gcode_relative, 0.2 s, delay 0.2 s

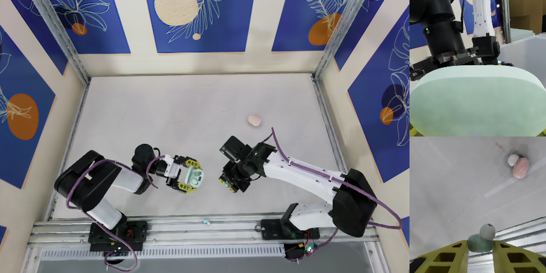R 139 -83 99, -1 35 -94, -65 -72 -26, 20. L 136 21 166, -32 -95 -1, -93 32 -18, 58. Camera -179 -9 961, 52 0 -86, -2 -100 -1

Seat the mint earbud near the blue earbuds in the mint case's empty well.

T1 G91 G1 X-4.6 Y8.7 Z22.5 A4.2 B2.0 C2.8 S15.4
T2 G91 G1 X0.0 Y-0.2 Z-0.3 A0.0 B0.0 C0.0 S17.7
